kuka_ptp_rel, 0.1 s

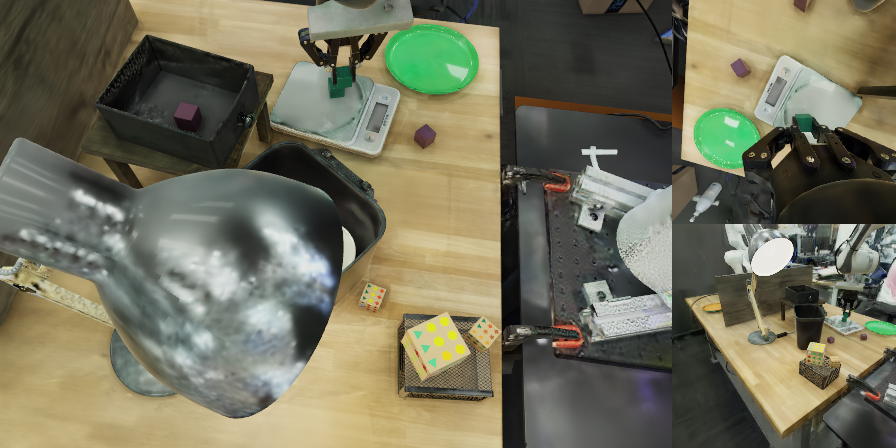R joints -27 27 0 -122 6 145 40, 491 -248 79, -5 8 -100, 96 28 -2, 25. Camera 439 331 691, 4 -44 -90, -99 -13 2

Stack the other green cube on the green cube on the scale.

PTP_REL {A1 -0.03, A2 0.13, A3 0.01, A4 0.00, A5 0.01, A6 0.10, A7 -0.04}
GRIP(0.0)
